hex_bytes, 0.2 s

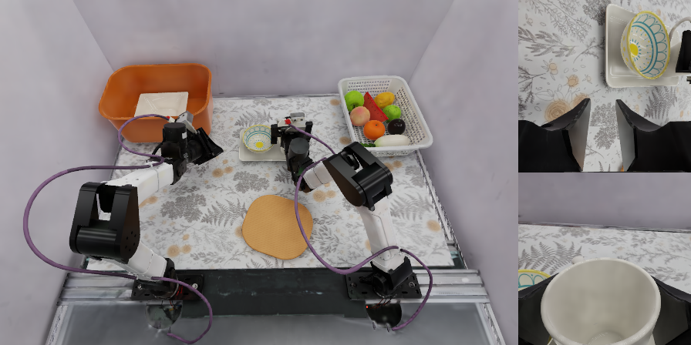R 84 752 649, -8 -6 99, 100 -2 8, 81. L -162 744 537, 38 54 75, 81 -59 1, 28. Camera 852, -2 86 52, 100 2 0

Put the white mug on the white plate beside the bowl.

7C38087FB8008008008FE800800800800800800AF2
